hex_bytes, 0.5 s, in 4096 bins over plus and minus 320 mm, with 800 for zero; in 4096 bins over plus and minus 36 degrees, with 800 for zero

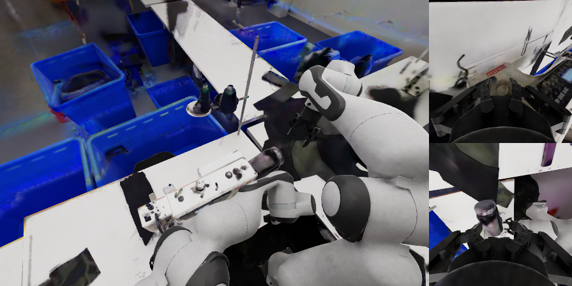R 368 631 470, -24 91 -33, 32 -25 -91, 85. L 154 892 280, -65 72 26, -76 -56 -34, 44. Camera 1004, 0 81 58, 100 0 0

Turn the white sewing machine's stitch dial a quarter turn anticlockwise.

8008008008008008000047FF8068058007FB7FA7C1
